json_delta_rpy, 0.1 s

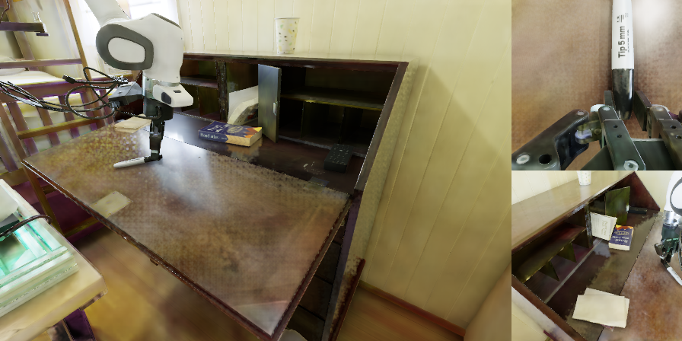R 376 -79 0, -13 23 -97, 67 73 8, 25. Camera -6 -693 294, 73 50 -47, 56 -83 0

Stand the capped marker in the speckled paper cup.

{"arm": {"position": {"x": -0.3, "y": -0.1, "z": 0.2}, "grip": 0.00}}
